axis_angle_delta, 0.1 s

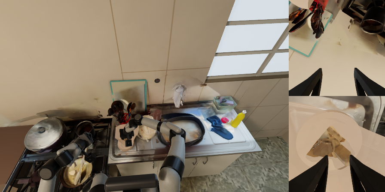R 404 80 230, -5 25 -97, -14 96 25, 31. L 284 262 508, 78 -2 -63, -31 86 -41, 47. Camera -129 -46 1221, 70 -4 -71, -8 -100 -2

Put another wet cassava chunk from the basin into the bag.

right position: 0.1 -0.2 0.3; rotation: -0.98 -0.22 0.00 0.6; gripper: 3.8
left position: 0.0 0.0 0.0; rotation: 0.45 0.45 -0.77 0.1; gripper: 4.8
